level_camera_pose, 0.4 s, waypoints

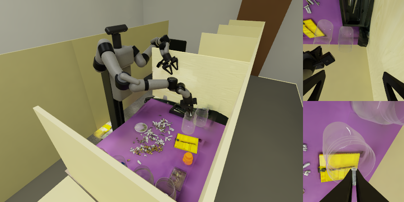R 255 605 746, 29 95 -10, 94 -30 -17, 5. L 165 426 1013, 49 82 -29, 54 -3 84, 89. Camera 769, 0 56 83, 100 0 0
R564651437529595490594470483005 L541606503549582471554497584089

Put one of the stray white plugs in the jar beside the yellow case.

R566659437529595492594470482000
